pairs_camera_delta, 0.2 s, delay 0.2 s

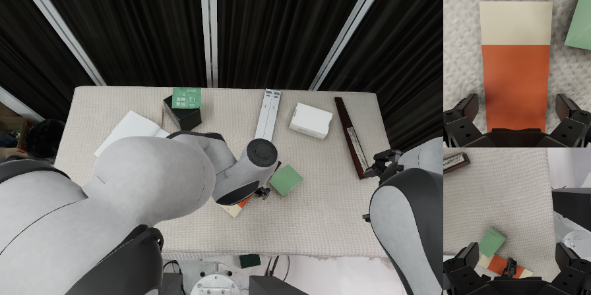R 307 100 536, -2 36 93, -21 91 -36, 85. L 84 128 857, -1 36 93, 77 60 -22, 85. Camera 854, 2 -36 -93

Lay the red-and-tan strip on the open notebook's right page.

R: position x=+0 y=+0 z=+0 rotation rx=-0.1 ry=+0.0 rz=+0.0 | L: position x=-2 y=+1 z=-2 rotation rx=-0.2 ry=-0.5 rz=+0.2 grip=-35
